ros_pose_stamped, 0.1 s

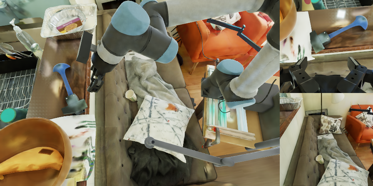R 598 319 768, 55 12 -83, 24 -97 1, 85. Camera 364 574 1199, 10 -48 -87, -98 -21 0
pose: {position: {x: 0.5984, y: 0.3190, z: 0.7676}, orientation: {x: -0.949, y: -0.119, z: -0.292, w: 0.029}}
gripper: {position: 0.0849}

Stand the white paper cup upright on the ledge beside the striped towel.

pose: {position: {x: 0.5713, y: 0.2592, z: 0.7468}, orientation: {x: -0.969, y: -0.115, z: -0.218, w: -0.001}}
gripper: {position: 0.0850}
